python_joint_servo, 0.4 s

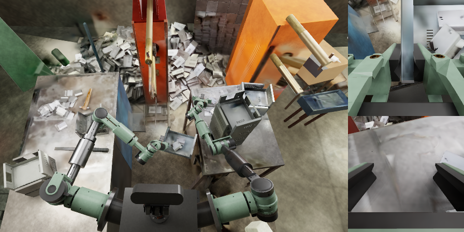R joints -41 99 94 -32 146 -41 -129, 832 -259 12, 71 -18 -68, -23 -97 2, 74. L joints -1 87 17 -109 -52 75 -118, 411 27 85, 44 -12 -89, -26 -97 0, 12. Camera -104 -48 1385, 49 1 -87, 3 -100 1
right.servo_j([-0.720, 1.720, 1.633, -0.558, 2.548, -0.717, -2.259])
right.gripper.move(0.074)
left.servo_j([-0.022, 1.526, 0.304, -1.899, -0.916, 1.304, -2.051])
left.gripper.move(0.012)

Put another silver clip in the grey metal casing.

right.servo_j([-0.722, 1.686, 1.659, -0.571, 2.642, -0.688, -2.389])
right.gripper.move(0.075)
left.gripper.move(0.000)
